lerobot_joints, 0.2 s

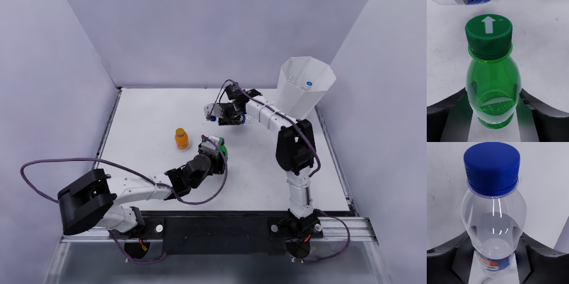R joints 27 126 109 -46 -10 -72, 469 -63 107, 32 37 -87, 91 13 39, 48. L joints -62 82 36 26 -26 -21, 251 -16 143, 80 -52 -31, -49 -85 19, 50. Camera -111 10 854, 51 0 -86, 0 -100 0
{"right_j1.pos": 27.4, "right_j2.pos": 125.6, "right_j3.pos": 108.8, "right_j4.pos": -46.3, "right_j5.pos": -10.2, "right_j6.pos": -71.7, "right_grip.pos": 52, "left_j1.pos": -61.5, "left_j2.pos": 82.3, "left_j3.pos": 35.5, "left_j4.pos": 26.5, "left_j5.pos": -26.4, "left_j6.pos": -21.2, "left_grip.pos": 54}

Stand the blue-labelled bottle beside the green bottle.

{"right_j1.pos": 24.3, "right_j2.pos": 117.2, "right_j3.pos": 98.4, "right_j4.pos": -32.1, "right_j5.pos": -22.1, "right_j6.pos": -62.4, "right_grip.pos": 6, "left_j1.pos": -57.9, "left_j2.pos": 86.8, "left_j3.pos": 35.2, "left_j4.pos": 35.2, "left_j5.pos": -25.6, "left_j6.pos": -16.3, "left_grip.pos": 9}
